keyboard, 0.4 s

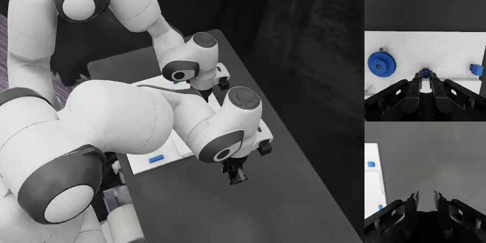R 127 953 525, 0 100 0, 37 0 -93, 32. L 60 1093 858, -1 100 0, 37 0 -93, 14. Camera 1140, 0 80 59, 100 0 0

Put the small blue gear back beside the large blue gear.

R> x1 L> f2 x14
